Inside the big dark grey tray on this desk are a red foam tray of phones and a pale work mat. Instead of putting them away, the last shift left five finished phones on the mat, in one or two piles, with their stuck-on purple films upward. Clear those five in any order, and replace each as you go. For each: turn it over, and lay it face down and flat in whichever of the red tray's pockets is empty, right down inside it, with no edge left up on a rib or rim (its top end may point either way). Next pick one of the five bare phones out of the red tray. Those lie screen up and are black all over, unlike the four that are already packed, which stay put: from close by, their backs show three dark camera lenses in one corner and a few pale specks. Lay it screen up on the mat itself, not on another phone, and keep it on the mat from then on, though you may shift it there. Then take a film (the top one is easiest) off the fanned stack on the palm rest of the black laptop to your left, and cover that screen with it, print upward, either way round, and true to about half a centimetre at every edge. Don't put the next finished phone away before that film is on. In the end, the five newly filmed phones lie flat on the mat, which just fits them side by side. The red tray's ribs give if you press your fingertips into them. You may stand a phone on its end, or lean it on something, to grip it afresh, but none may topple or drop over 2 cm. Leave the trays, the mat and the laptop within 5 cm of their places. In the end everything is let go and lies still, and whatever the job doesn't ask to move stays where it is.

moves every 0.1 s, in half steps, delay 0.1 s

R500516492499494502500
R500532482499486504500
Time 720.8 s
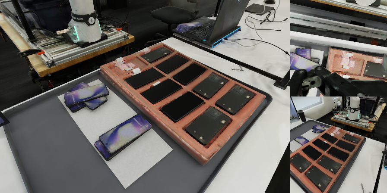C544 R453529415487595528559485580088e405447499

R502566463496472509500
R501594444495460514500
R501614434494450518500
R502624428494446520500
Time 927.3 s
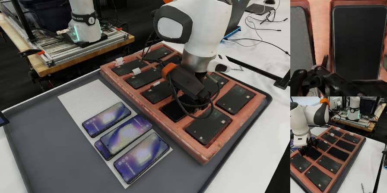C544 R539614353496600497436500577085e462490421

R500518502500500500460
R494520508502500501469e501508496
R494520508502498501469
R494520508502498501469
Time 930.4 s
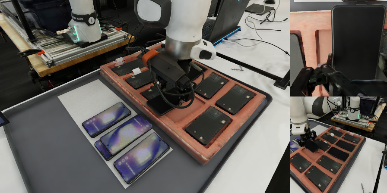C544 R517605354497600496437501578075e448475426

R322460581506494499490
R326458580503494497490
R329456577503494497490
R329458575501494498490
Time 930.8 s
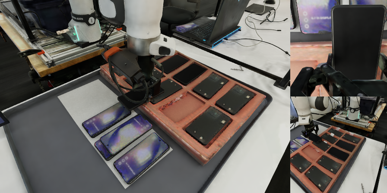C544 R497605359499600498436501577075e439466431

R329460575502494500490
R330462573500494500490
R334462572500494500490
R340464570500494500490
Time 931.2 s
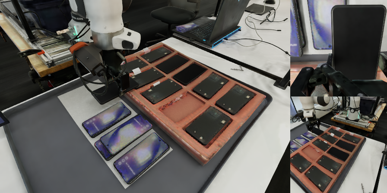C544 R473604365500600499436501577075e431459438

R357466564
R374466560
R392468554
R403470550
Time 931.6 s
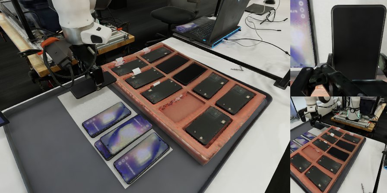C544 R455603371501600500435501576075e426454445

R414482547
R420496543
R441514538
R461528534
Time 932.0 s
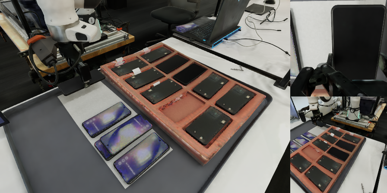C544 R445605374501600499435501576075e424453447

R478540528
R489548521
R496544517
R499536515e511514475
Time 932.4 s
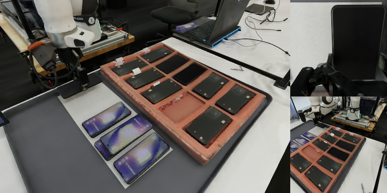C544 R443613377501600499434501575075e422456442

R498516509e512506491
R497500503
R496488499
R492484500
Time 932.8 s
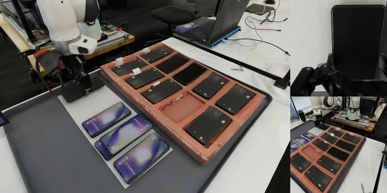C544 R444617378501600500434501575075e423458439

R492482500
R492484502
R492484502
R493484504
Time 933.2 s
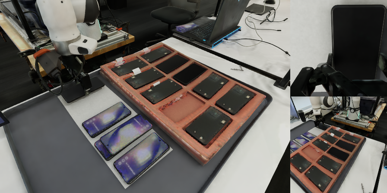C544 R444616377501600499434501575075e423458439

R493486506
R494490510
R495494514
R495498514
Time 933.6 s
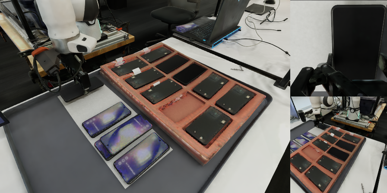C544 R443615376500600498434502575075e423457440

R498500511
R499500504
hold
hold
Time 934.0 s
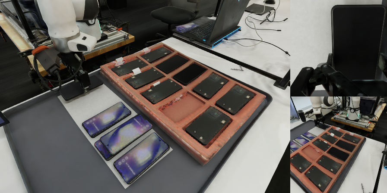C544 R442614378500600499434501575075e423456441

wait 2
R503510497
R503518497
R503522497
R505528495
R505532495
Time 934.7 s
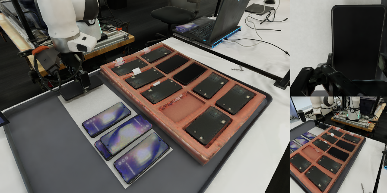C544 R442615378500600499434500575075e424457441

R506532490
R507532488
R507530484
R508530480
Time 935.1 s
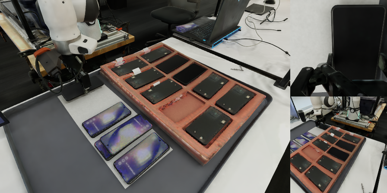C544 R442618380499600501435499576075e424458439

R508526480497498497490
R508524480497498497490
R508520480495498497490
R506518480495496497490
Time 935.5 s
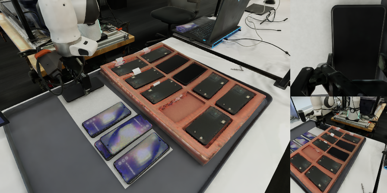C544 R442618380499600501435499576075e424459438

R506518482495496497490
R506518482495496497490
R505516485
R504512489
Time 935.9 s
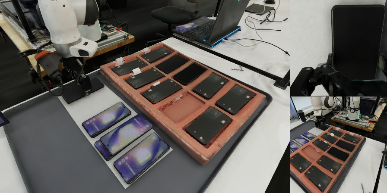C544 R443620378501600499434501575075e423459437

R503508493
R503502497
R503502497
R503502497
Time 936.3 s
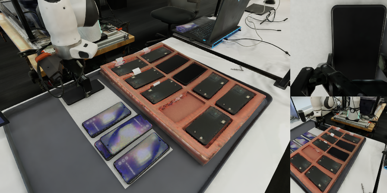C544 R443620378500600499433501575075e423460436

R503502497
R501502498
R501502498
R501502498
R501502498
R501502498
R501502498
R501502498500502500514
R501502498500502500512
R501502498500502500512
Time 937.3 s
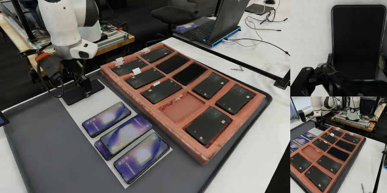C544 R443621377501600498434502575084e423460435

R500502502502500500506
R496500509
R496498509
R496496509
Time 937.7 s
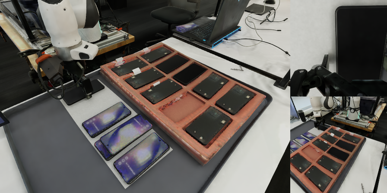C544 R444621376501600498434502575087e423461435

R496496507
R496496507
R496496507
R496496509
R496480507
R497462507
R509426510
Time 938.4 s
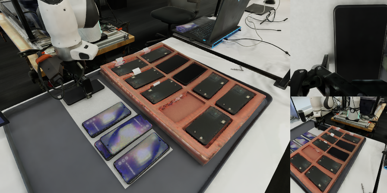C544 R444620377501600500434501575087e423459438

R520394516
R556392536499500502493
R585400556499500502493
R610430575499502502495
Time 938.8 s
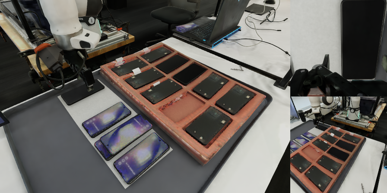C544 R451608378502600500434501575080e425454445

R624458584
R631476584499506502500
R632486582499508502500
R632488582499510502500
